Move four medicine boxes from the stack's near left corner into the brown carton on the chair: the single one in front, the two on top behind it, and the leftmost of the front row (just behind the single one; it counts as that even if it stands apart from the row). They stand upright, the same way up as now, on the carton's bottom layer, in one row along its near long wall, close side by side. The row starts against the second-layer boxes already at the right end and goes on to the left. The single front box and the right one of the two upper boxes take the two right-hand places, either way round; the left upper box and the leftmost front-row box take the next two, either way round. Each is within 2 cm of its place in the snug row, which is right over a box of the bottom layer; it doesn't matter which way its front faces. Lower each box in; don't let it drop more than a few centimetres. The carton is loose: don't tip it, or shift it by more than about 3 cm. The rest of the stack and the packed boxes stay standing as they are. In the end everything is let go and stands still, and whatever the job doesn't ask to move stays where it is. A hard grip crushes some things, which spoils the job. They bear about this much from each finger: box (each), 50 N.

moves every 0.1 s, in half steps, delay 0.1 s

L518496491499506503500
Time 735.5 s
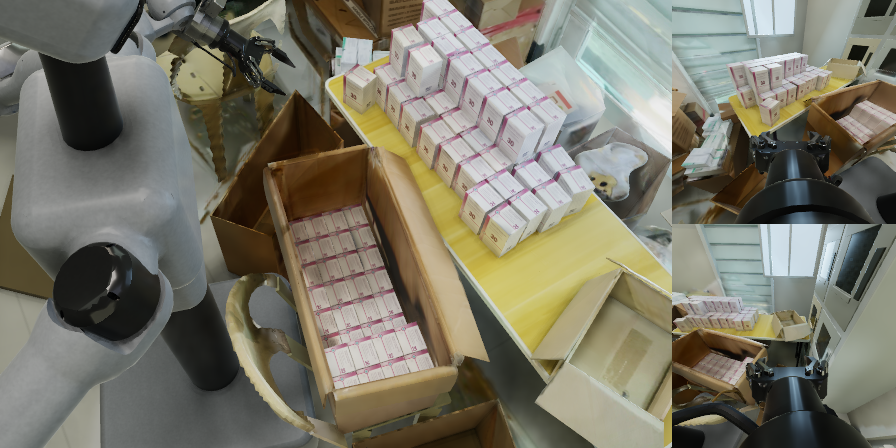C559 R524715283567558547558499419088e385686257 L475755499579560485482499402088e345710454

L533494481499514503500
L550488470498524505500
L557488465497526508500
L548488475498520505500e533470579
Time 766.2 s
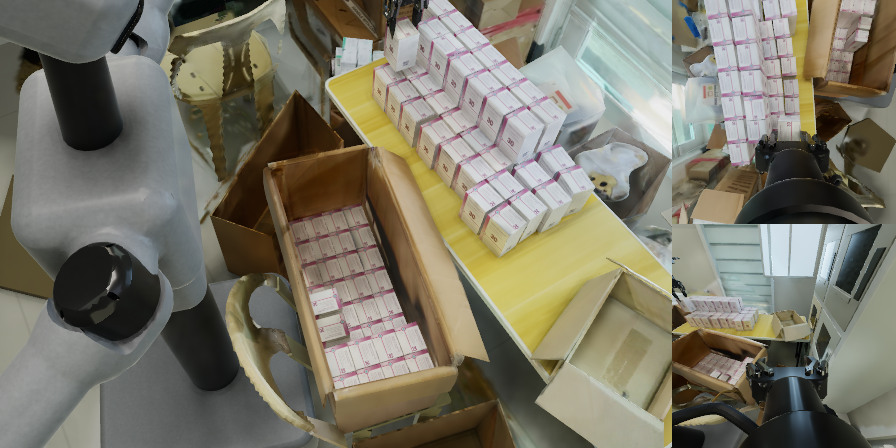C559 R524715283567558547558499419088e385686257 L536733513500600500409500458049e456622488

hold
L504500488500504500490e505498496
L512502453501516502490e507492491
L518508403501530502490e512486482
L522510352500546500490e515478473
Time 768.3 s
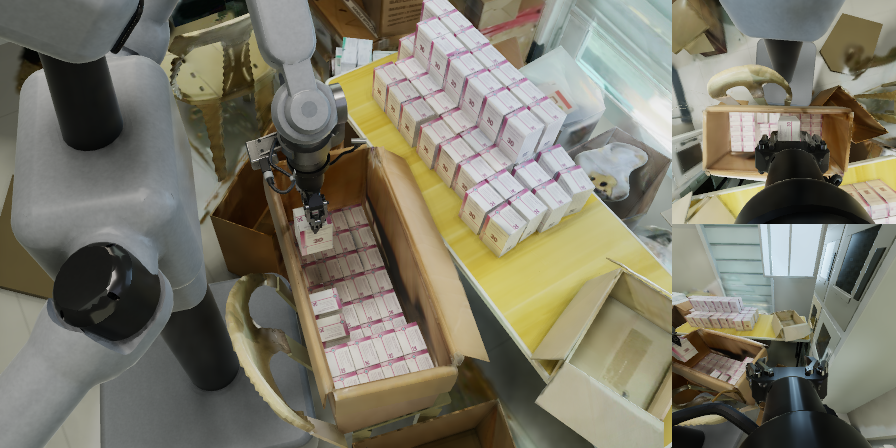C559 R524715283567558547558499419088e385686257 L489742398500600501471499596049e467604460

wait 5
L501522502
L499544503
L497562503
L497570503e551560510
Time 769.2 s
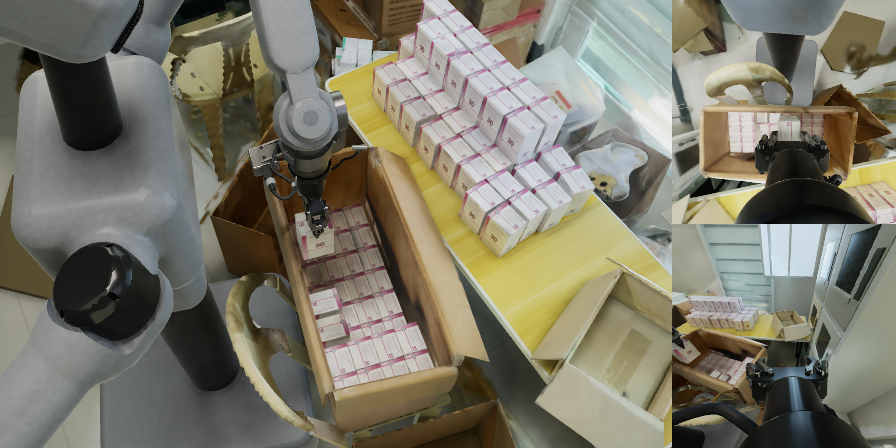C559 R524715283567558547558499419088e385686257 L489747398500600500471500596049e471607459

L498570505e550570517
L494570500
L498572501
L497574503e541570506
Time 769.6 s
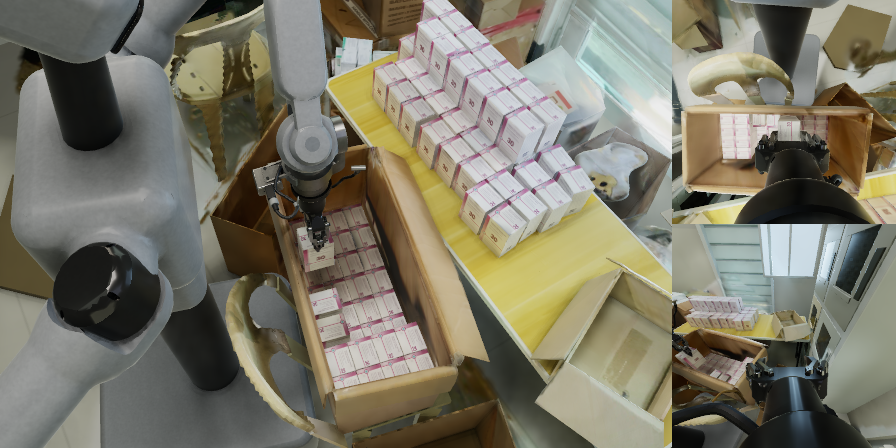C559 R524715283567558547558499419088e385686257 L489762398500600500471500596049e480619459

L497546503e523558521
L494546500
L504560499
L499574503e528576506
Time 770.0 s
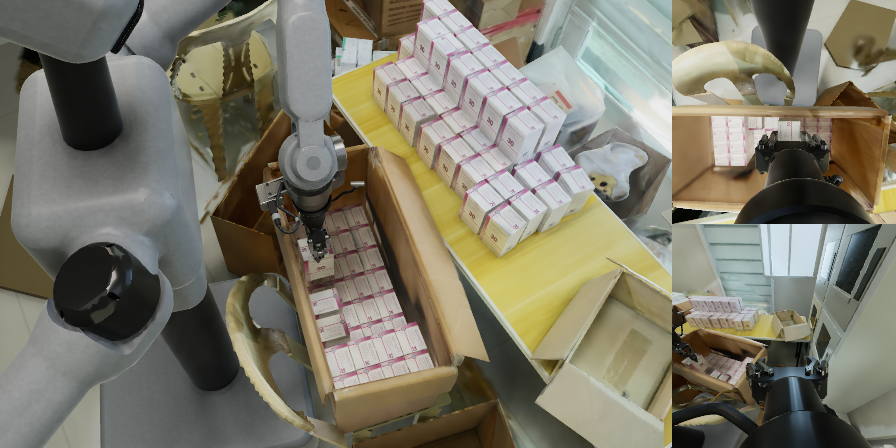C559 R524715283567558547558499419088e385686257 L489773398500600500471500596049e486630460

L497546503e514562520
L496546500
L504560499
L499574503e517576504
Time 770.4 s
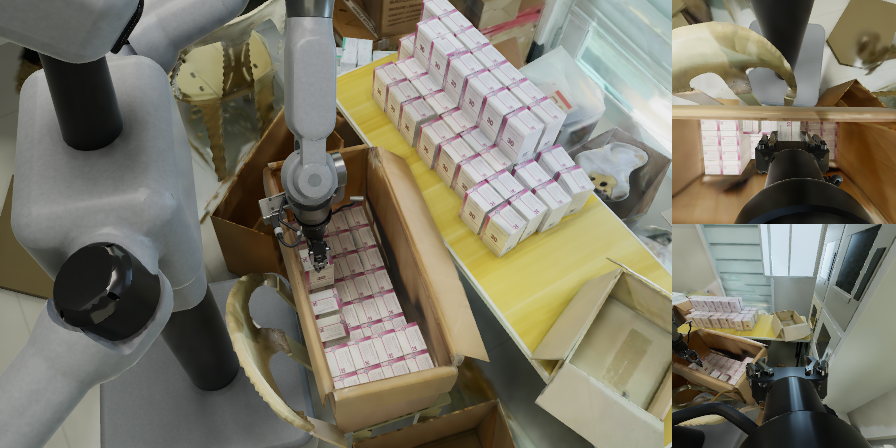C559 R524715283567558547558499419088e385686257 L489784399500600500471500596049e490642461

L497546503e505560518
L496546500
L504560499
L499550503e502556510
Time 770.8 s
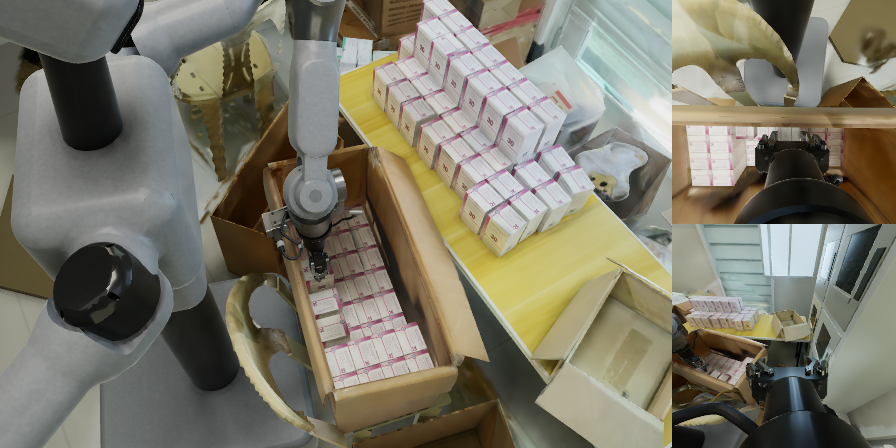C559 R524715283567558547558499419088e385686257 L489795398500600500471500596049e492654462

L499534503e495548519
L501528497
L502528499
L503528501
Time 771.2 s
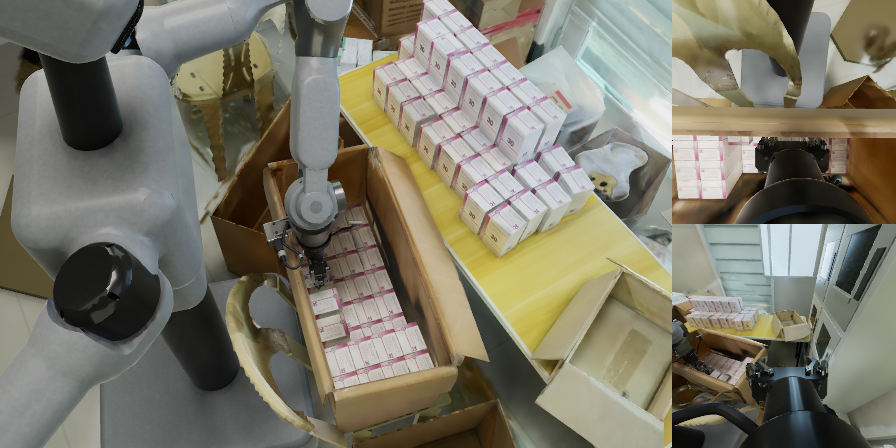C559 R524715283567558547558499419088e385686257 L489803399500600501471499596049e493663463

L501516502499500498514e495522510
L501506502499500498509e494514513
L499502503498500501505
hold
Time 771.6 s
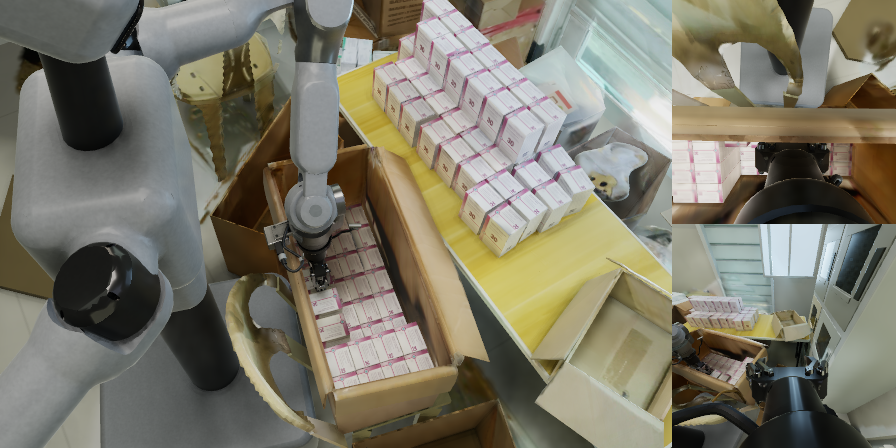C559 R524715283567558547558499419088e385686257 L489806399500600500471500596057e492666463

hold
hold
L500478500
L500456500
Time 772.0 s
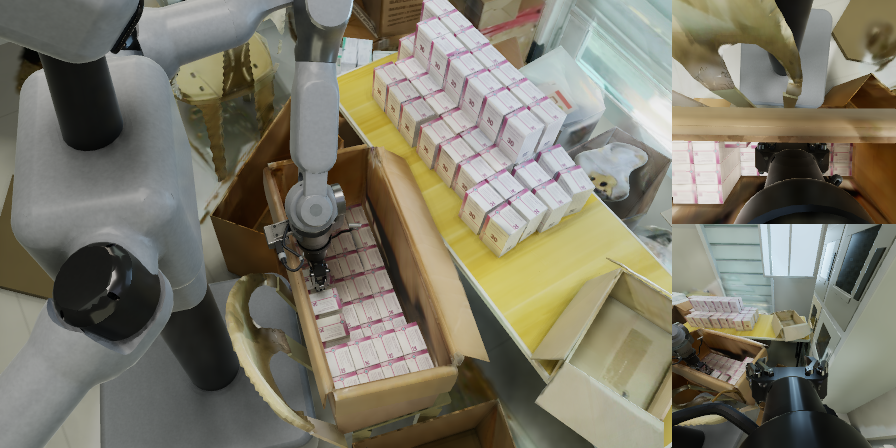C559 R524715283567558547558499419088e385686257 L489805399500600500471500596057e492665464

L500434500
L500424500
L502406506500496500500e473446541
L502392512500494500500e463436549
